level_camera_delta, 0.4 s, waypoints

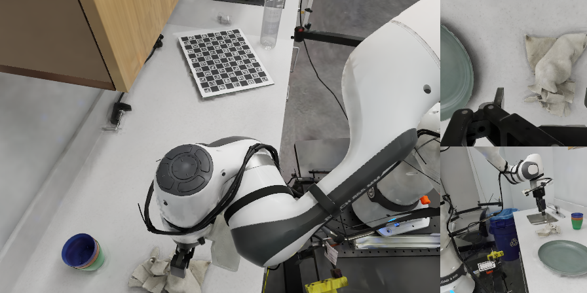R -64 648 180, -6 100 2, -27 0 -96, 88. Camera 827, 0 83 56, 100 0 0

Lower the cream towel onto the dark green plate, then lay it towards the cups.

done
